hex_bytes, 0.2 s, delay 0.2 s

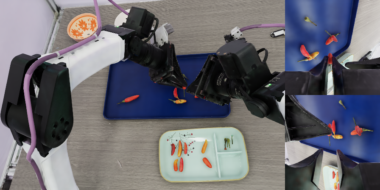R 15 610 325, -49 65 59, 76 65 -9, 27. L -20 639 370, 65 76 4, 76 -64 -7, 7. Camera 704, -18 87 46, 98 20 0

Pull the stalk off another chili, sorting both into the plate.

7D67F58487F78037F5AEB7FF7FE807800800800EFC
